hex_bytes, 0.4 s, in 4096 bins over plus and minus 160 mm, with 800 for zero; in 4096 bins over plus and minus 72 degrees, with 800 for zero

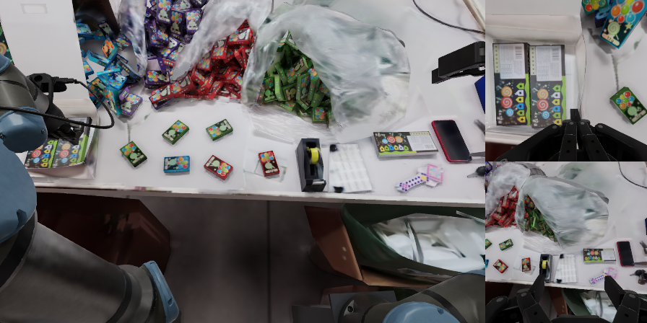R 358 314 320, -1 88 47, 100 -1 4, 88. L -456 655 400, -1 99 12, 100 0 8, 0. Camera 747, 2 89 46, 100 -2 0

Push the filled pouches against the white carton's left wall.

80080080080080080000095B80F9EC80175F7FFFFB
